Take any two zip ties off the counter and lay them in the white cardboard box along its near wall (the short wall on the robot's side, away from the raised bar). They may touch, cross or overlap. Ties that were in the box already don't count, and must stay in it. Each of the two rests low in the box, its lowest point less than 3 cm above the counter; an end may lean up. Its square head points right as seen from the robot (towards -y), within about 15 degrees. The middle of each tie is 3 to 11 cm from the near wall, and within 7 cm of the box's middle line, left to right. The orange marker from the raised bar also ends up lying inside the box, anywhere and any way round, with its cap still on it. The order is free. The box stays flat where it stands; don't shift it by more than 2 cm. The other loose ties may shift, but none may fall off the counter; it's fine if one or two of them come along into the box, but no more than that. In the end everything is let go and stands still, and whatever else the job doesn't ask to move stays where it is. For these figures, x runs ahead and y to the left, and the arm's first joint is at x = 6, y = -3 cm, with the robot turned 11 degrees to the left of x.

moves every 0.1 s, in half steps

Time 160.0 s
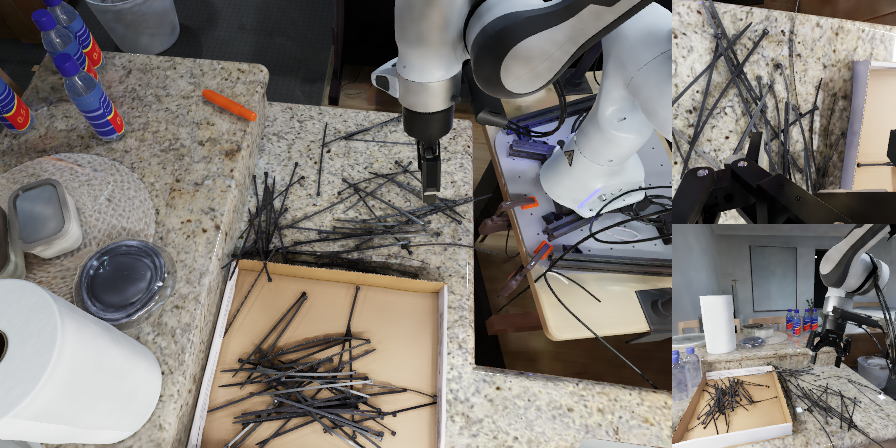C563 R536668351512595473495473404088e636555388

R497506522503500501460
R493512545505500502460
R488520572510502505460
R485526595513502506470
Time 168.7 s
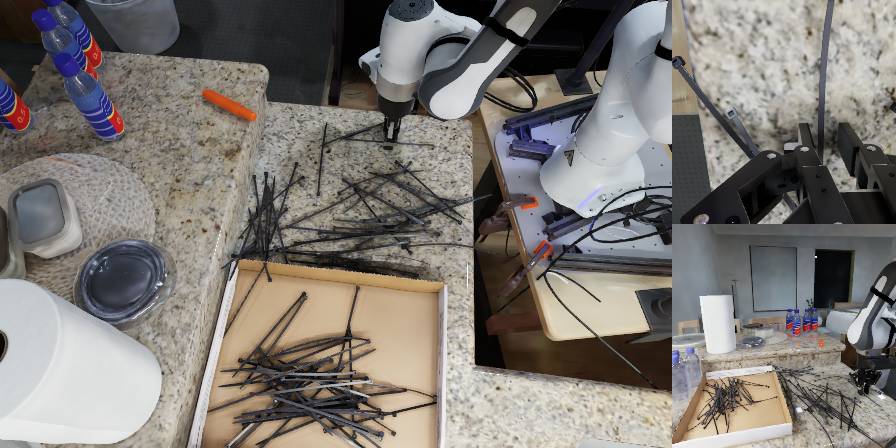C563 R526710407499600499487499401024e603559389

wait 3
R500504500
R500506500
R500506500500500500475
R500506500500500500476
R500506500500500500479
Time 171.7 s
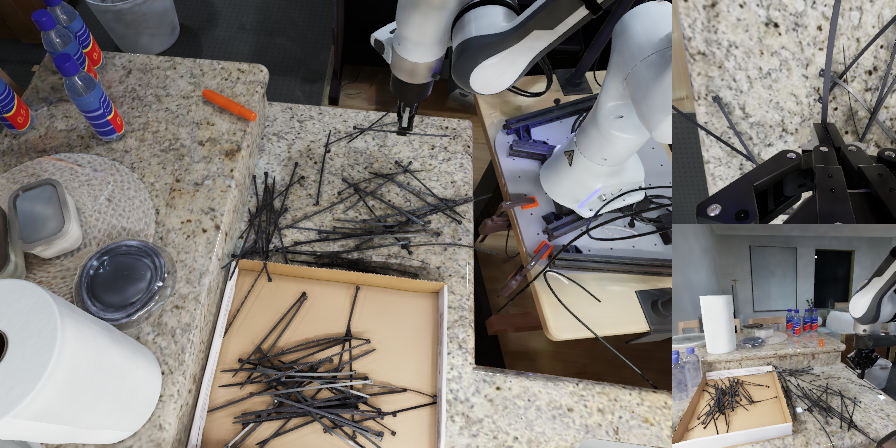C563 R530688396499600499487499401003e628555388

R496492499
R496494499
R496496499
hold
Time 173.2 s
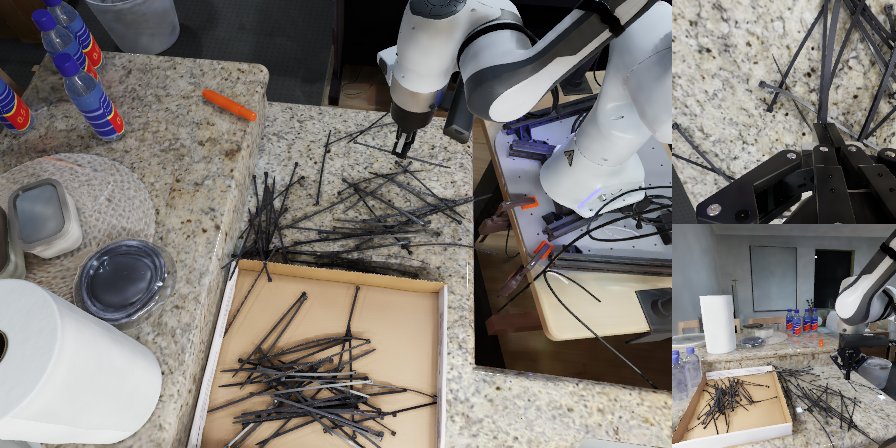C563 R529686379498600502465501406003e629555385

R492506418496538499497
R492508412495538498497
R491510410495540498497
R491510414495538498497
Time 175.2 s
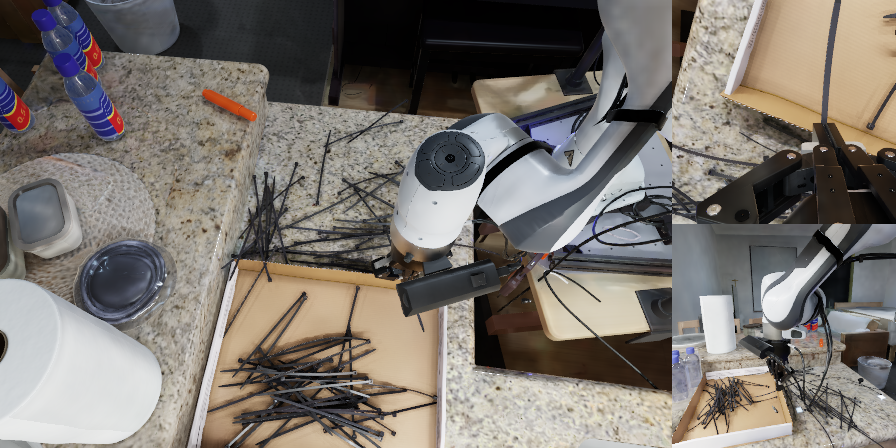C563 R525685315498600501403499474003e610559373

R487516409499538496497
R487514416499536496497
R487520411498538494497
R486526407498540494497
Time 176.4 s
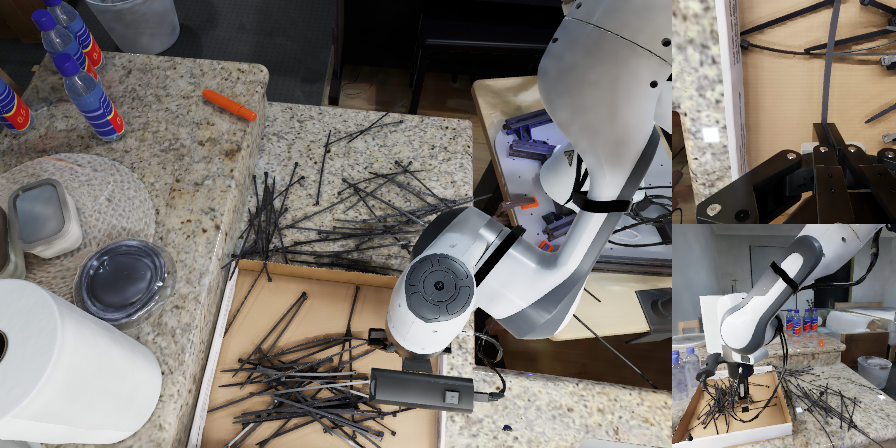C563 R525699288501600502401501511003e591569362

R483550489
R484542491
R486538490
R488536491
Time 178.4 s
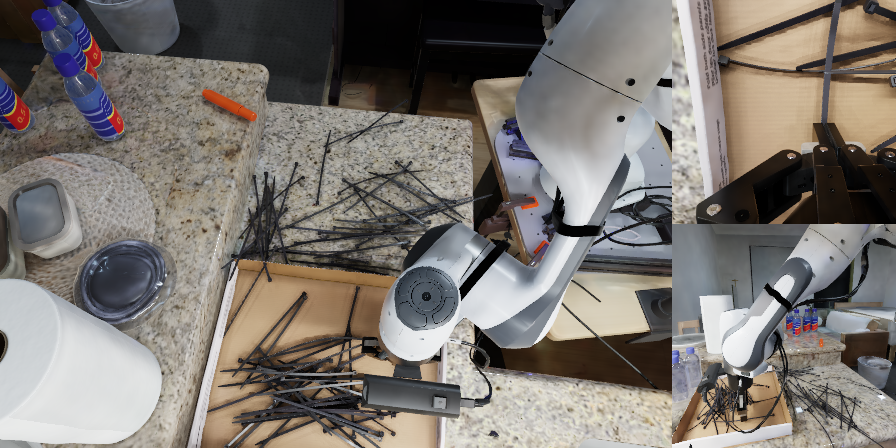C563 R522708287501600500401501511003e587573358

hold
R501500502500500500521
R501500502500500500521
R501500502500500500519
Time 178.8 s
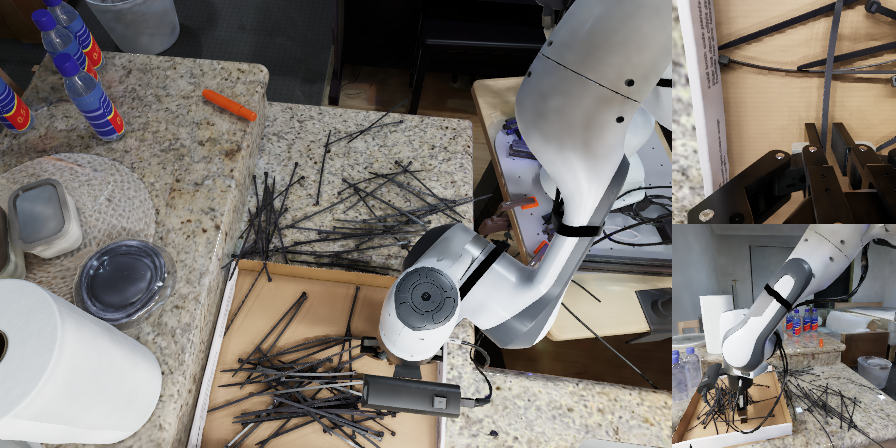C563 R523708287501600500401501511015e586573358

R500498500500500500509
hold
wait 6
R500472500
R500448500
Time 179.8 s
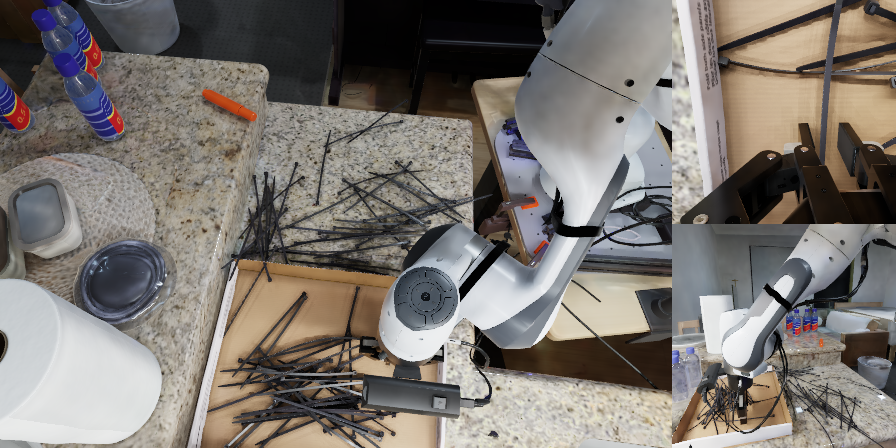C563 R522708286500600499401501511024e587573358

R500408506
R503374514
R498366547
R491370582
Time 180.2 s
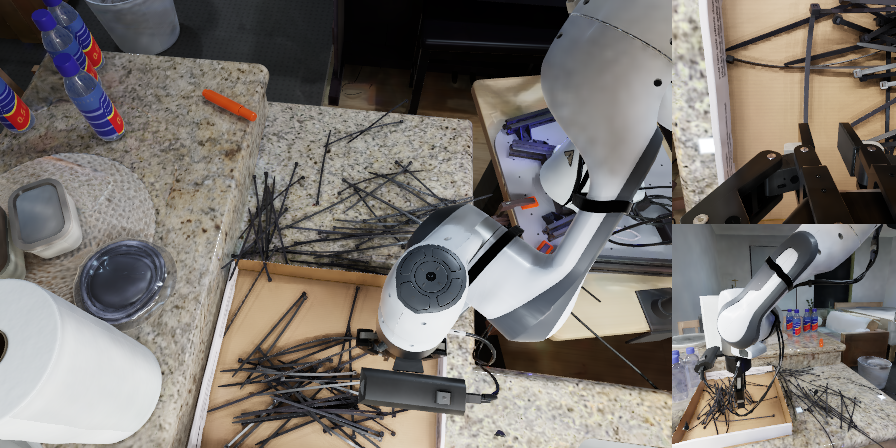C563 R520692287499600498401499511024e593568362

R485412607
R484452621
R488486621505500496500
R500502594505500496500
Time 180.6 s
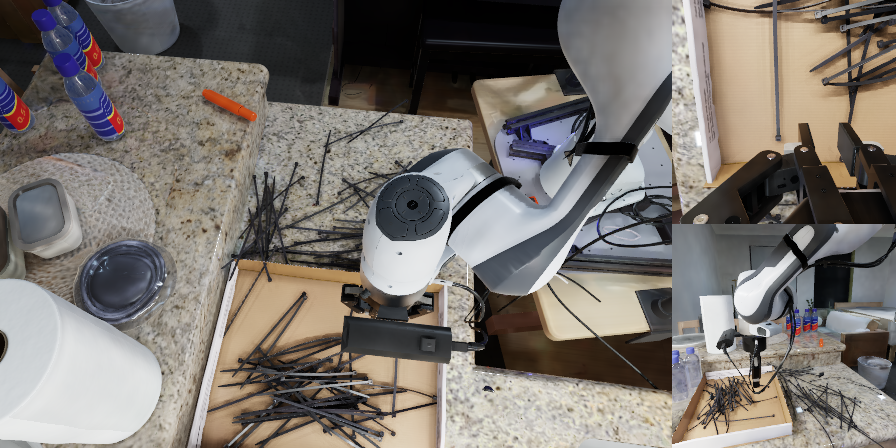C563 R514683301499600498401499511024e599563368

R500504589
R497500588
R491498599
R494496583
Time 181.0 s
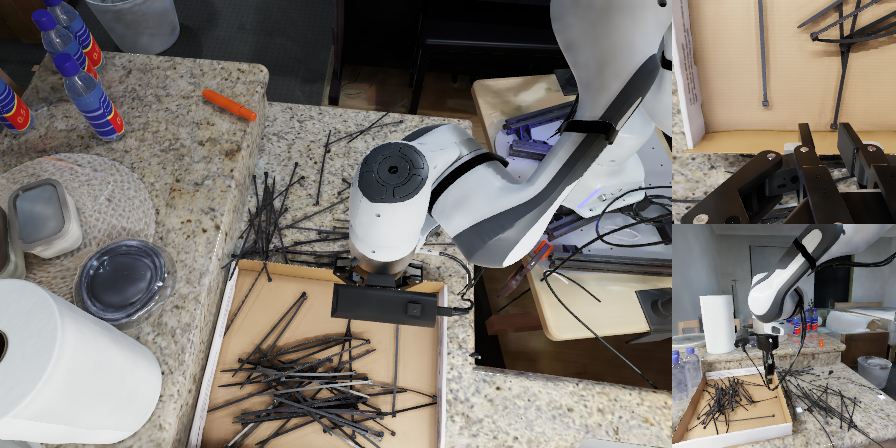C563 R512684313500600499401500511024e600562371

R492496586
R490498586
R488498596
R492498579
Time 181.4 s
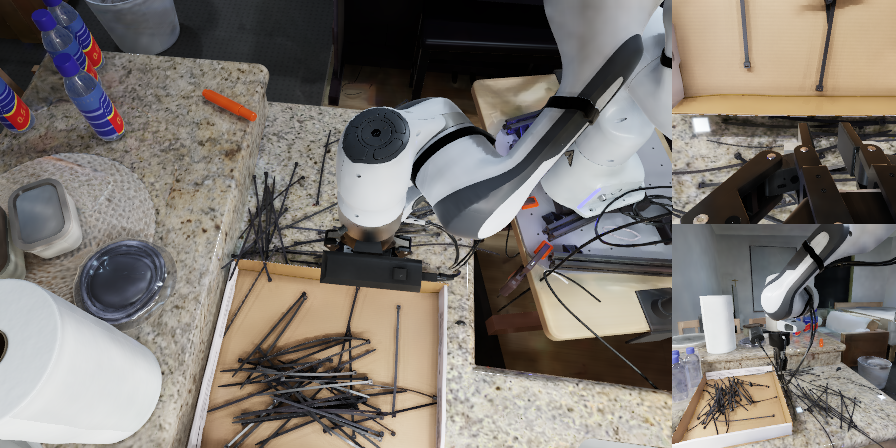C563 R508684324501600500401501511024e601561373

R491498582
R489500582
R486500592
R491500575
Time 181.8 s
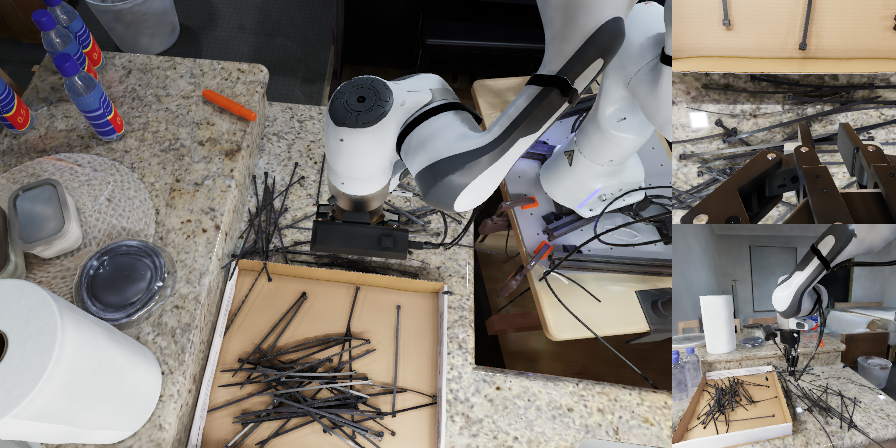C563 R505684336501600500401501511024e601561376

R490500580
R489500582
R486500590
R490500574
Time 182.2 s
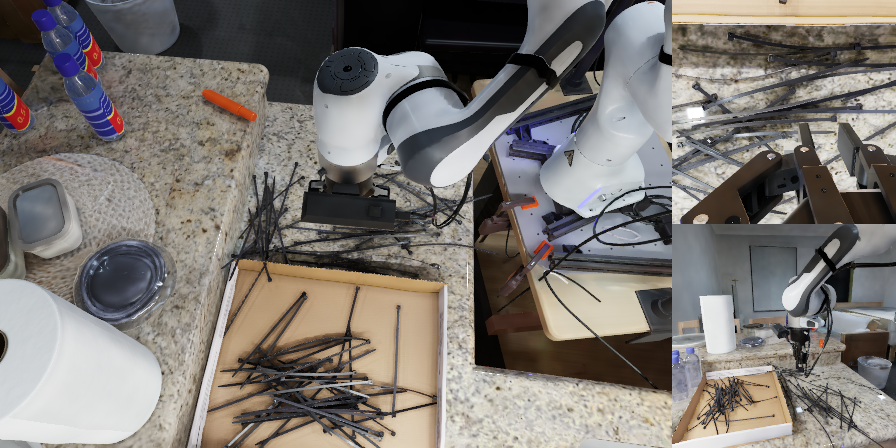C563 R502684345501600500401501511024e601561378

R490500578
R488500581
R484500591500502500500
R488500572
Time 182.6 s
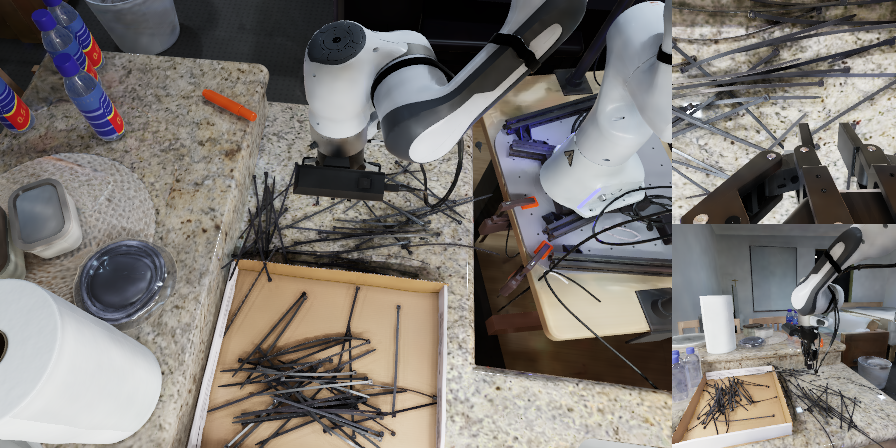C563 R499684357501600500401501511024e600561380

R486500575
R483500576
R477500585
R480502569
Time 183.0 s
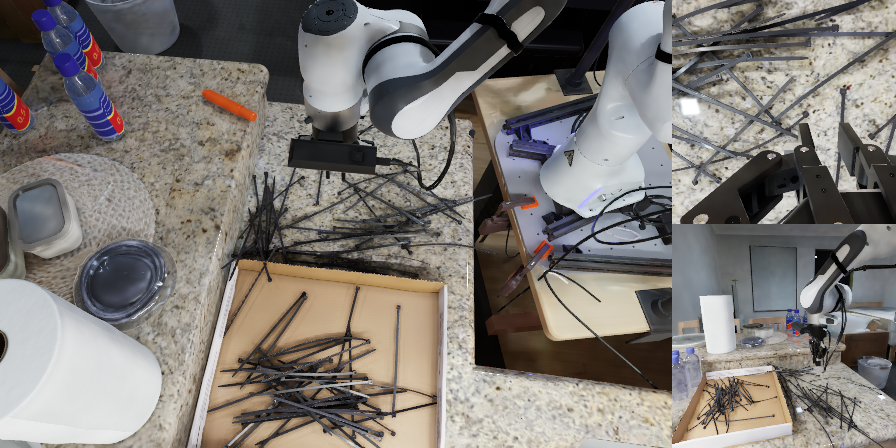C563 R496683370500600500401500512024e600561382

R475506573
R474512575
R469518585
R474518569
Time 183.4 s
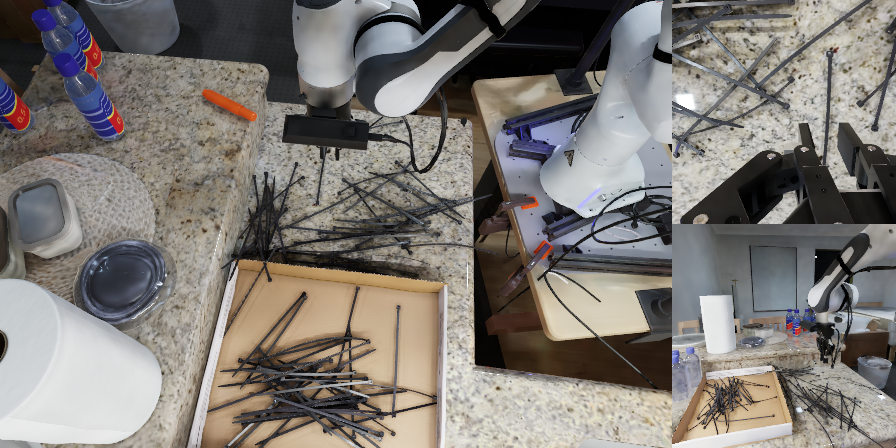C563 R493683381499600500401500512024e598561384

R475542560
R476562551
R475582549
R480568539
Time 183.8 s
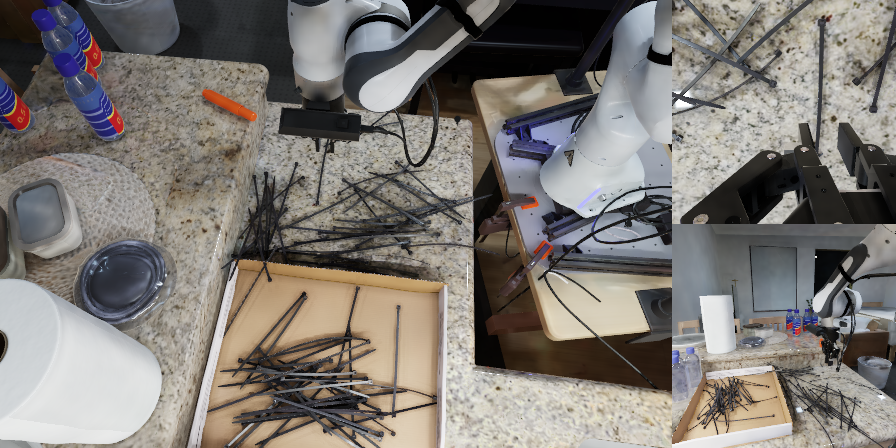C563 R491688388500600500401500512024e594563386

R484570527
R488564513
R489562506
R493558505
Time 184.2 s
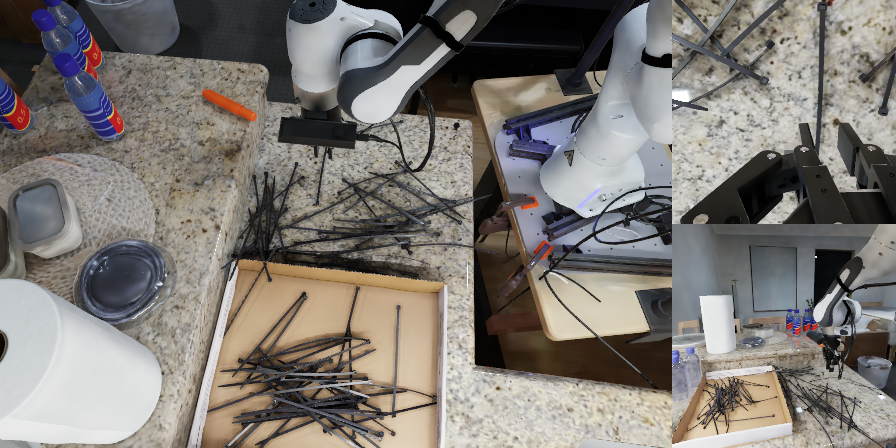C563 R490698391500600500401500512024e588566386

R493544505
R495538504
R495532504
R495530504
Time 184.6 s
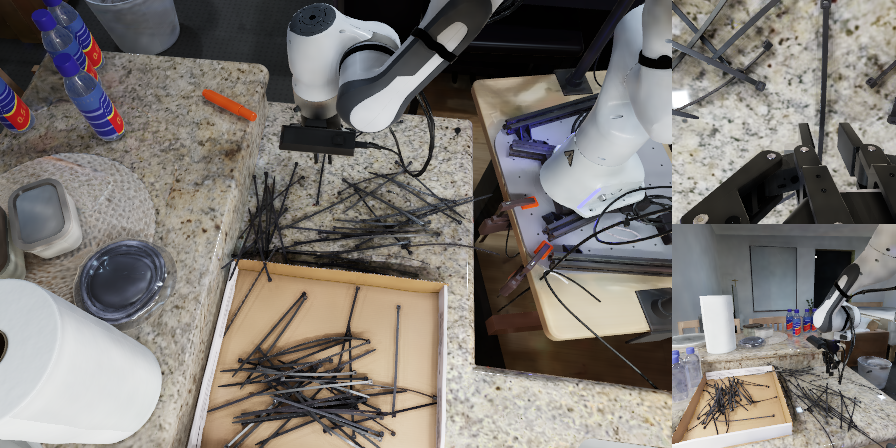C563 R490703391500600500401500512024e585568386

R497528503e481514494
R497528503e480514492
R497530503
R496530501
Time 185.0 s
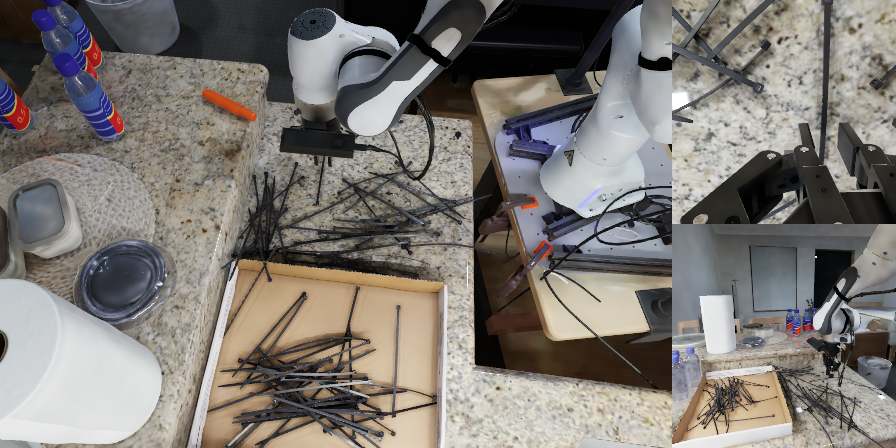C563 R489706391500600499401500512024e584569386

R496526499
R496520501
R496516501
R496512501
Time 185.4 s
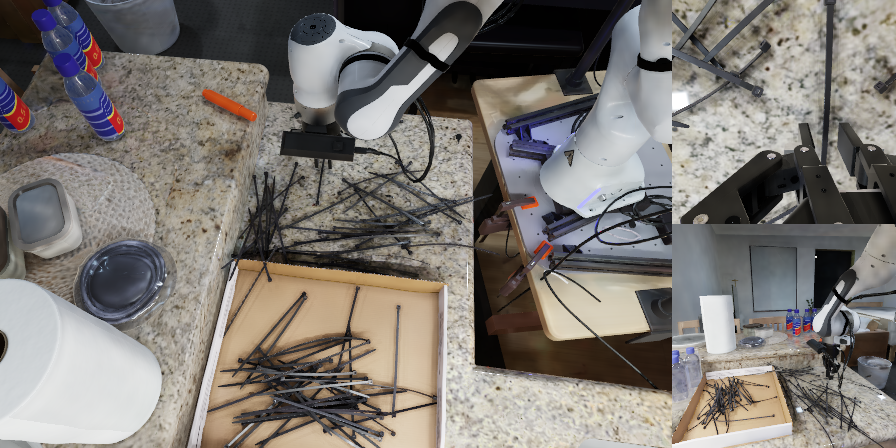C563 R489707391500600499401500512024e582570386

R496510501
R496510501
R498508501
R498504501
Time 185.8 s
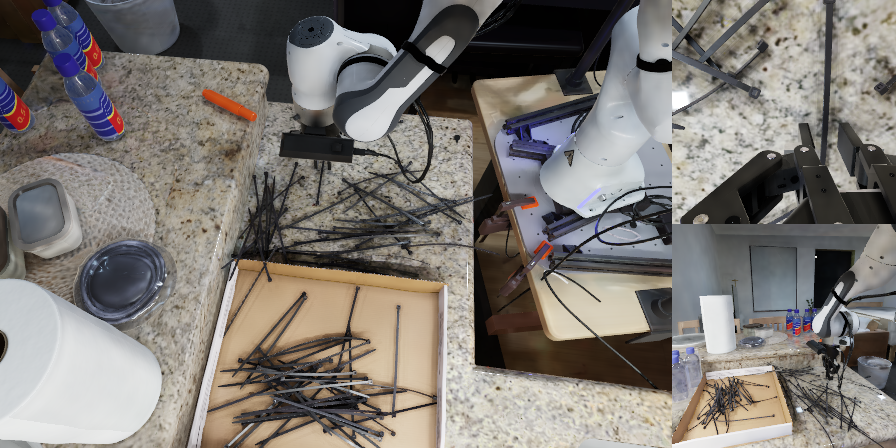C563 R489709391501600500401501512024e581570386

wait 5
R502502499
R500504500
R500508500
R498510501
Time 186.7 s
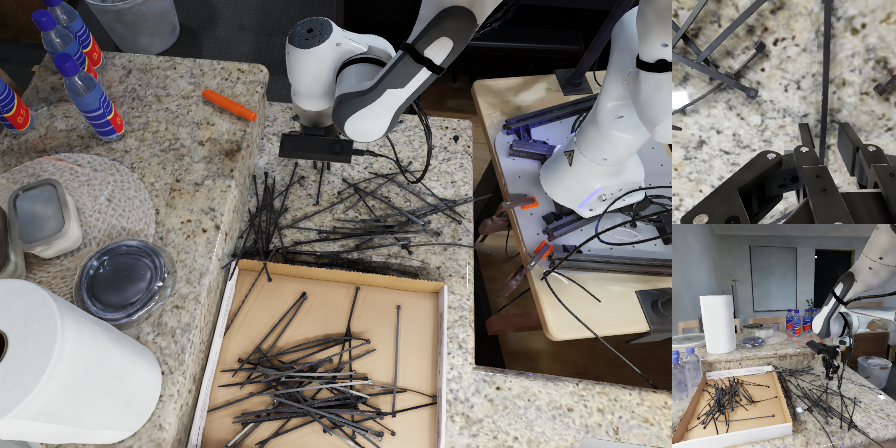C563 R489709391501600500401501512024e581571386

R498514501
R498514501
R497514499
R497516499
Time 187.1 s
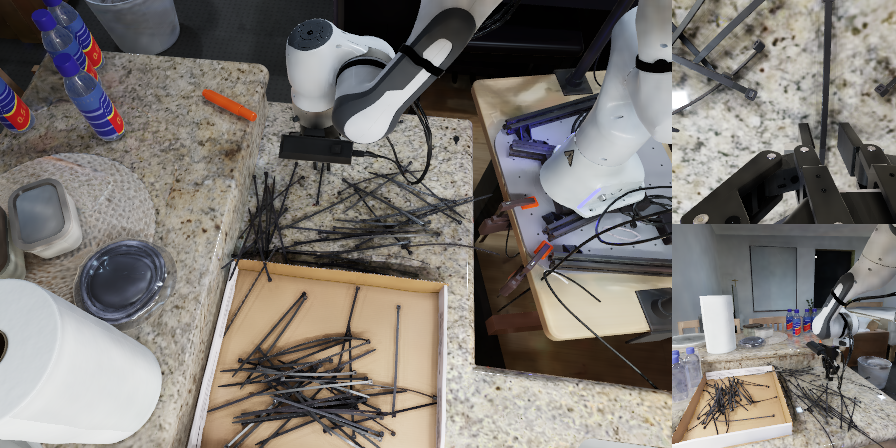C563 R489710391500600500401500512024e581571386

R498520501
R500522500
R500526500
R500500500
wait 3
R500504500
R502506499
R502506499500500500476
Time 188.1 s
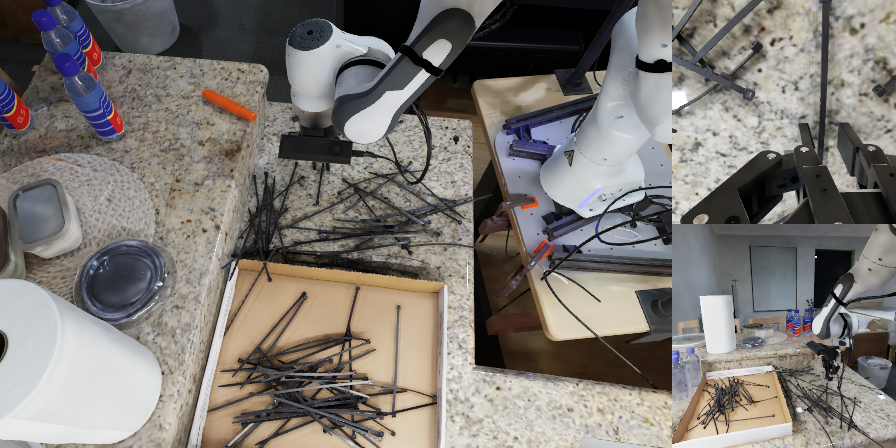C563 R488710391500600500401500512022e580571386

R502506499500500500476
R502506499500500500480
R502506499500500500490
R502506499
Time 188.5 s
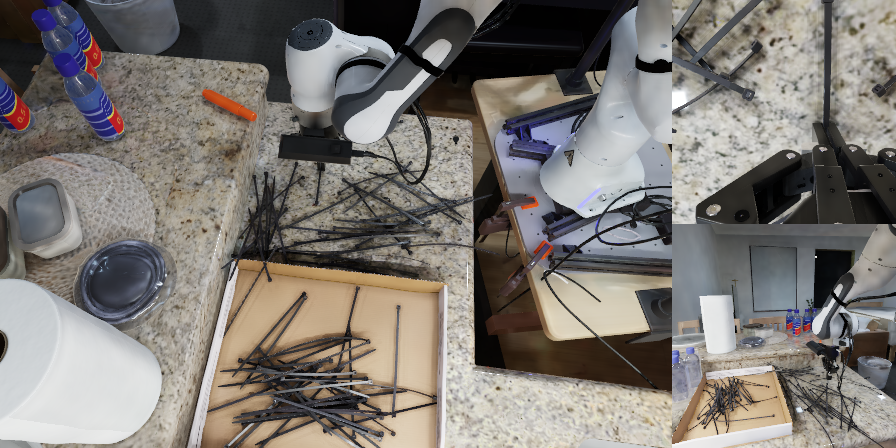C563 R488710391500600500401500512003e580571386

R502506499
R502506499
R502506499
R502506499
R502506499
R502506499
R492500501
R482492502
R475480501
R468466499
R474434492
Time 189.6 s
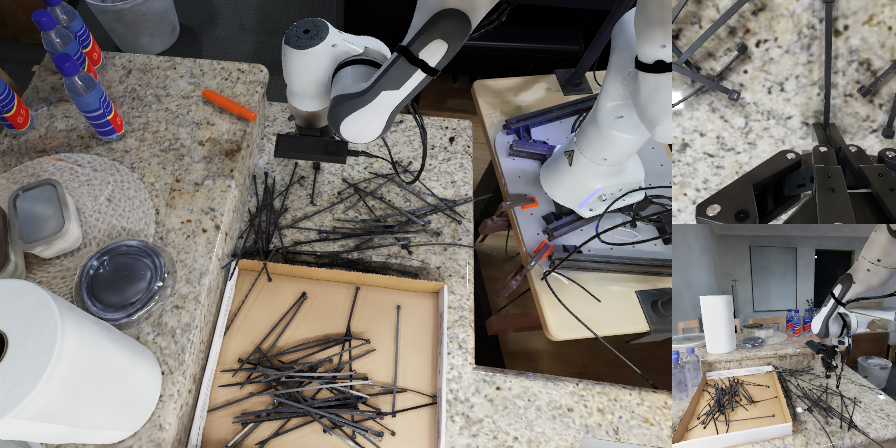C563 R486709391499600500401499512003e580572385

R486404486
R507372478
R527344473
R534370482
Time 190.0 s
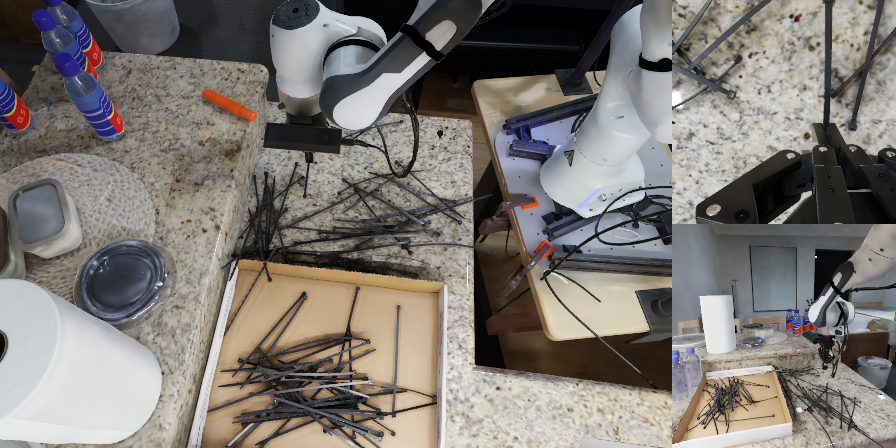C563 R483696388499600499400499510003e584569385

R533406490
R530446500502506495496
R529474504502506495496
R527484505504506494496
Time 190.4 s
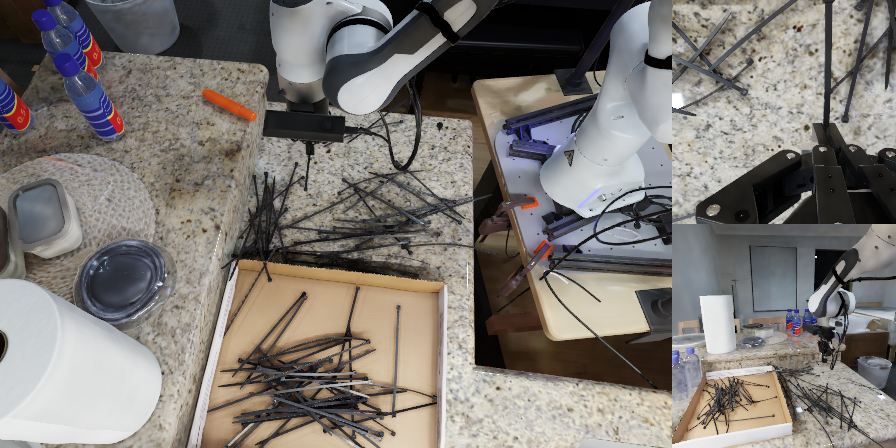C563 R484689387498600498400498509003e589566385

R525484506502506495496
R519480506503504497496
R515480505
R510484505
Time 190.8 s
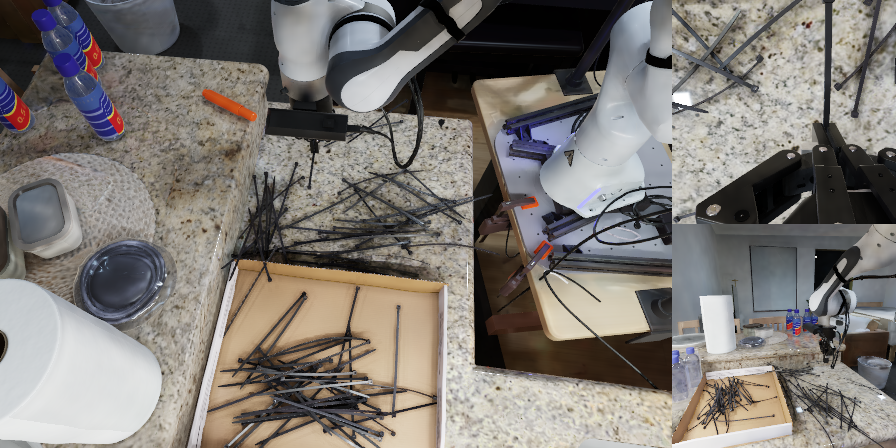C563 R486687387500600499401500512003e590565385

R505492502
hold
R498504501
R496506501
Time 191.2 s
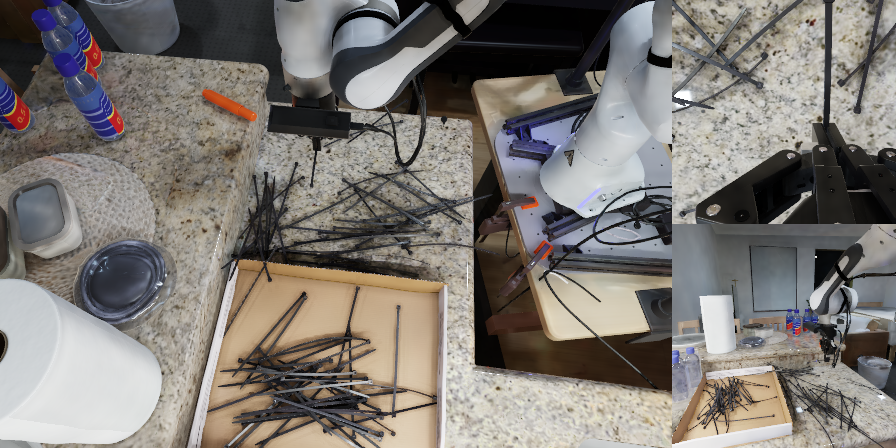C563 R487686387500600500401500512003e592564385

R496504499
R494504500
R494504500
R494504500
R494504500
R494504500
R494504500
R494502500
R494502500
R494500500
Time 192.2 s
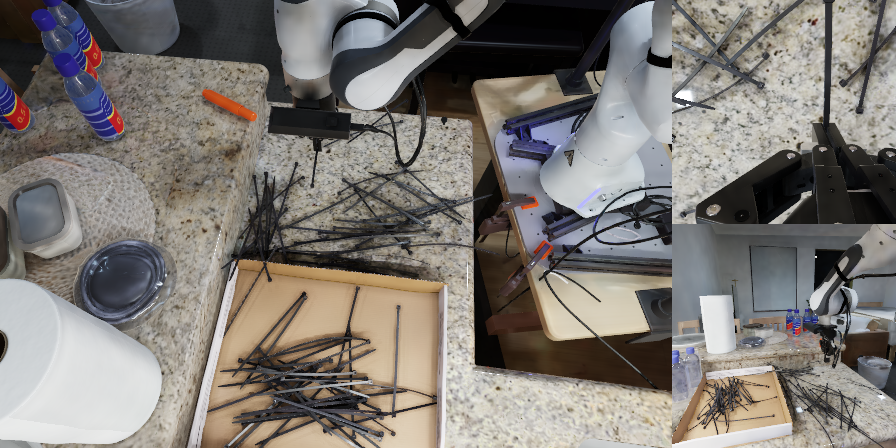C563 R487687387501600500401501512003e592564385

R494500500
R494500500
R496500499
hold
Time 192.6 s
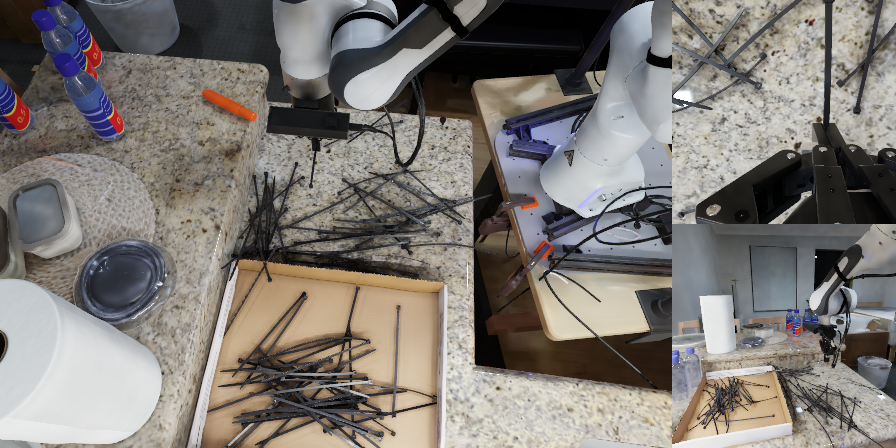C563 R487687387500600500401501512003e591564385

hold
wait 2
R507500483500484500496
R513500466500468500496
R522500448500454500496
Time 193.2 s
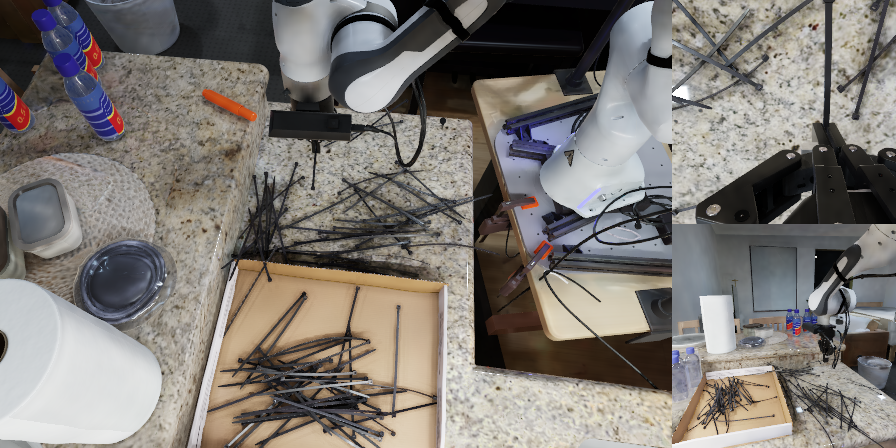C563 R487687385501600500400501504003e591564384

R529500439500446500496
R535498437500444500496
R540496439500442500496
R543492442499442503496
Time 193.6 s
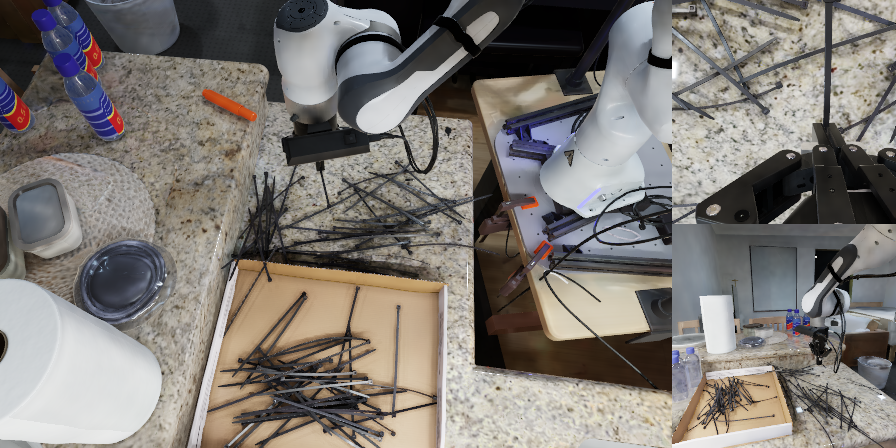C563 R489688375501600500403501478003e592564383

R546490445499440503496
R547490447499440503496
R549488446501442502496
R548490445501442502496
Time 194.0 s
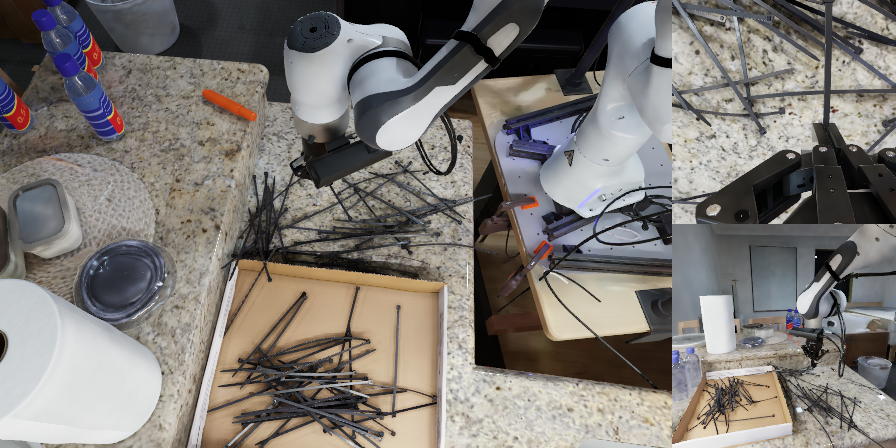C563 R492688366501600500413501451003e594563381

R546490445501442502496
R546490445501440502496
R545490448501440502496
R545490448499440503496
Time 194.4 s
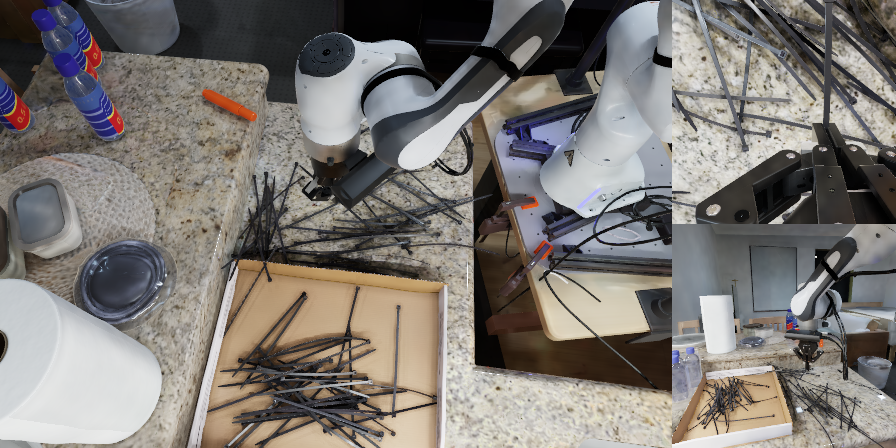C563 R496688357501600500430501428003e596562379

R545490448499442503496
R546490450501442502496
R546492450501442502496
R543492448501440502496
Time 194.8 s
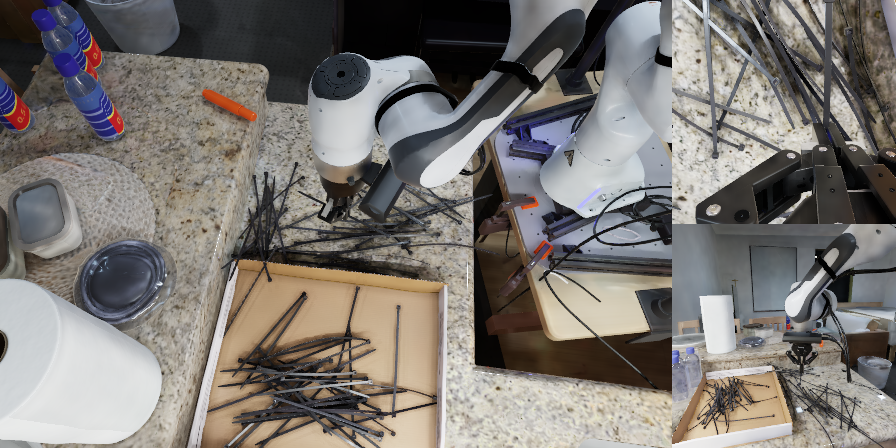C563 R500688348501600500453501412003e598562378

R543492448501440502496
R542492451501442502496
R542490451501442502496
R542490451501442502496
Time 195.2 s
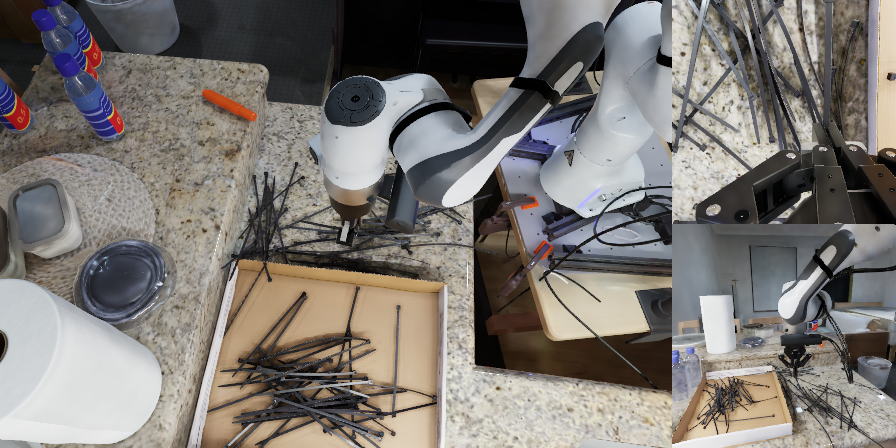C563 R504688338501600500480501402003e599562376

R542490451501440502496
R543490453501440502496
R541492454501440502496
R541492454501442502496
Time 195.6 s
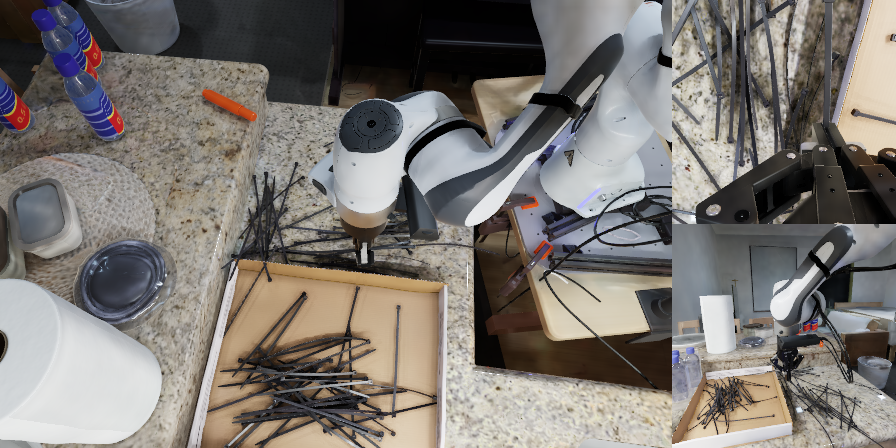C563 R508688329501600500509500400003e600562374

R539492454501442502496
R538492452501442502496
R536492453501440502496
R536492451499440503496
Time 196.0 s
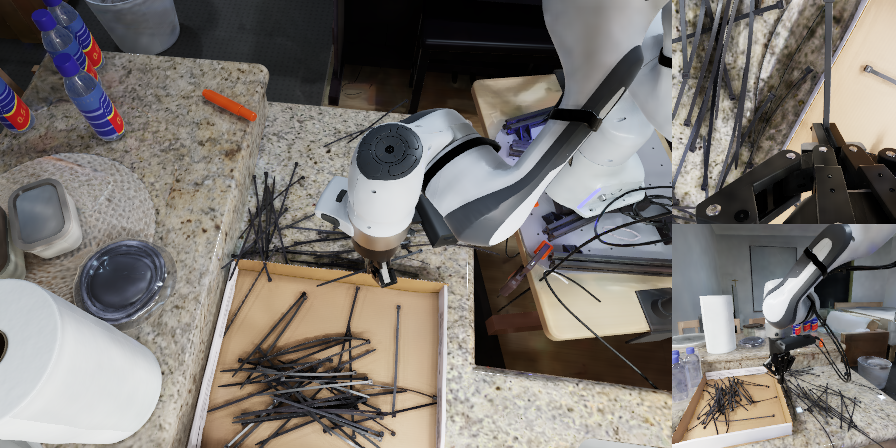C563 R513688321501600501536500407003e600562373

R533492450499442503496
R533494450499442503496
R531494451501442502496
R531494449501440502496
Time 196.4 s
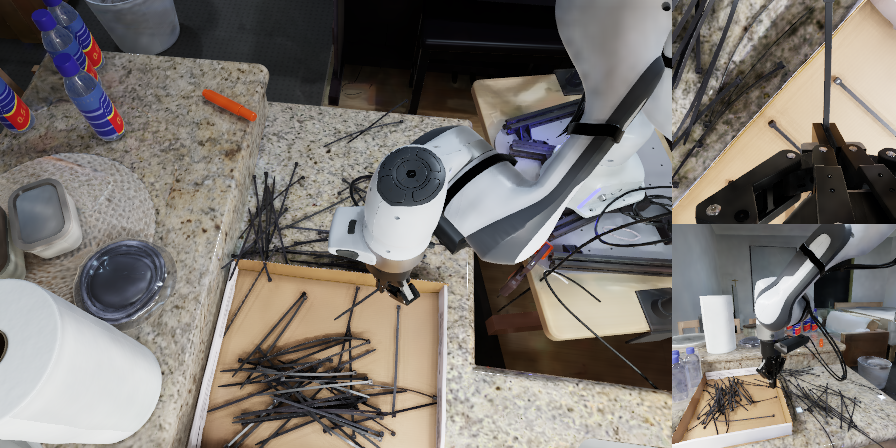C563 R518687313501600500561500421003e601562371

R528496448501440502496
R525496444501440502496
R522498443501442502496
R521500441500442500496
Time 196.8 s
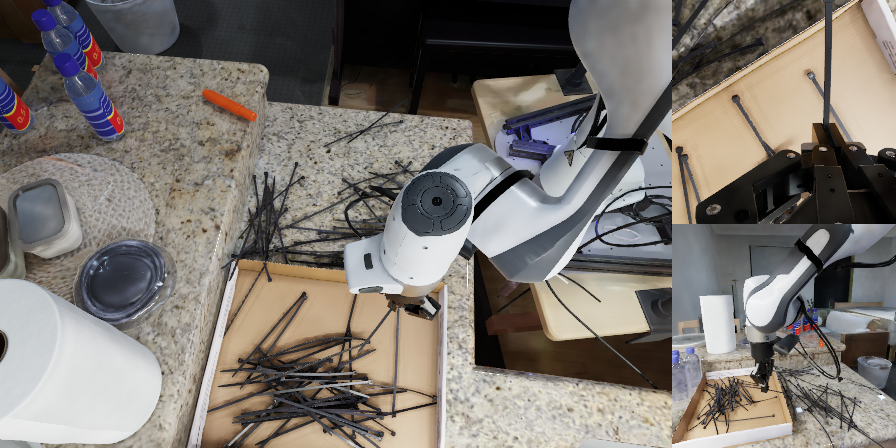C563 R522687304500600501581501441003e602562370

R521502441500442500496
R521504441500440500496
R521508441500440500496
R520516444500440500496
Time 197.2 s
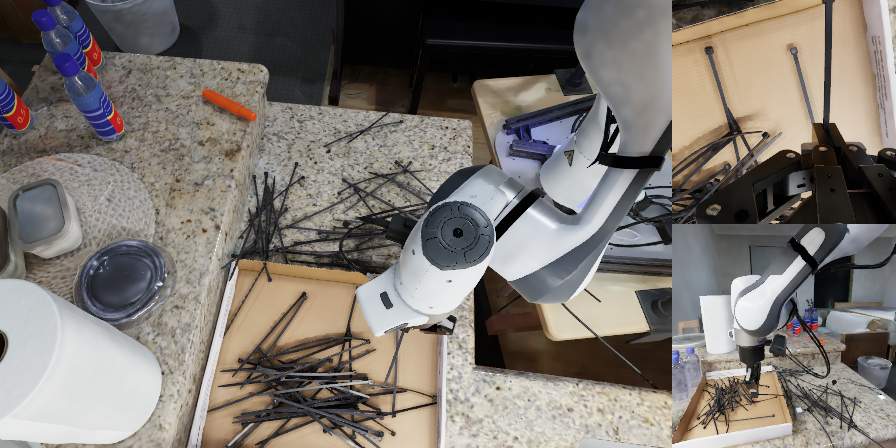C563 R525687297500600501593501463003e600563368

R518524445500442500496
R516546450500456500496
R513560453499472498496
R509552465499484498496
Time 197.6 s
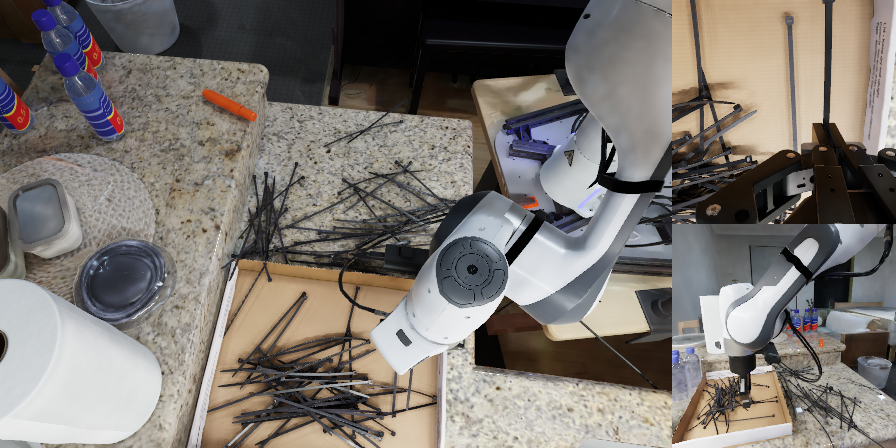C563 R529693289500600501599501486003e596565365

R502554476497490499496
R496548484498494501496
R495544491
R496538495
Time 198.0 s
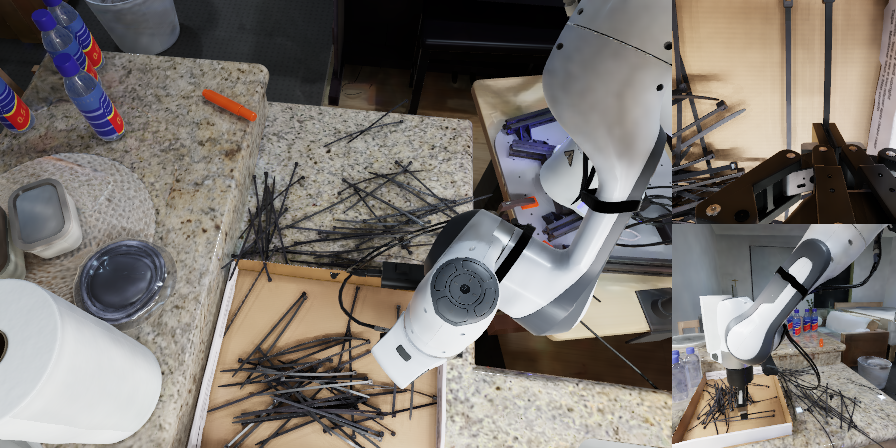C563 R529701287500600501599500490003e591569363

R496532495
R496524495
R496520495
R496518495
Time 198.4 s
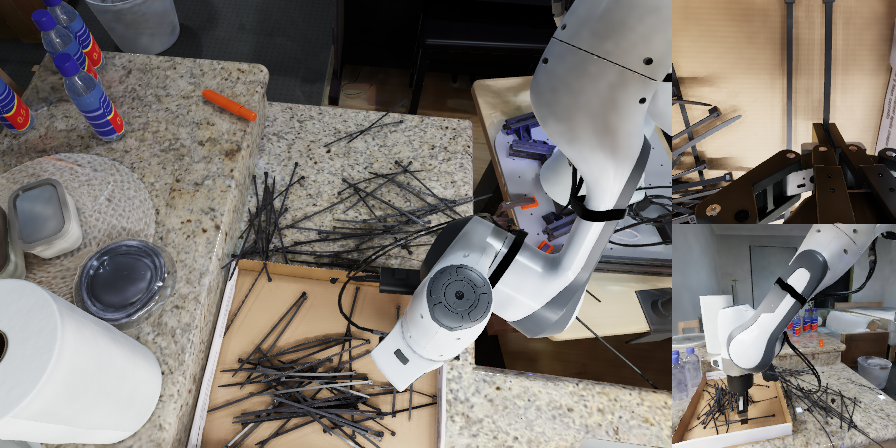C563 R529705287501600501600499491003e588570362

R496518495
R496518495
R497512497
R495506498
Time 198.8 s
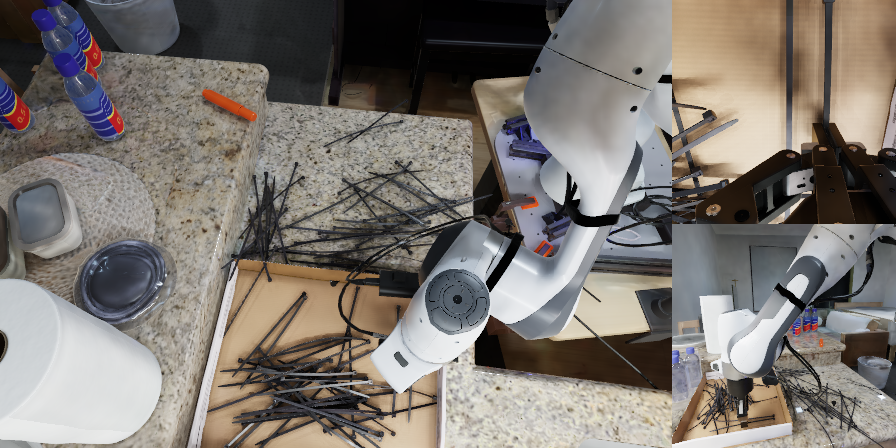C563 R529708287501600501600499491003e587572361

R495502498
R495498498
R497498497
hold
